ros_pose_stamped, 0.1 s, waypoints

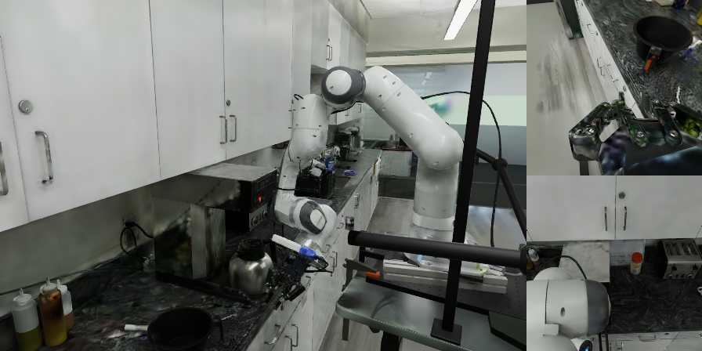R 378 292 108, 20 73 -65, 97 -23 5, 35. Camera -89 1089 699, 52 -83 -22, -85 -53 0
pose: {position: {x: 0.3784, y: 0.2924, z: 0.1078}, orientation: {x: -0.705, y: -0.572, z: -0.342, w: 0.242}}
gripper: {position: 0.0352}

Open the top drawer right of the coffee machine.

pose: {position: {x: 0.3466, y: 0.2390, z: 0.1420}, orientation: {x: -0.686, y: -0.649, z: -0.261, w: 0.200}}
gripper: {position: 0.0316}
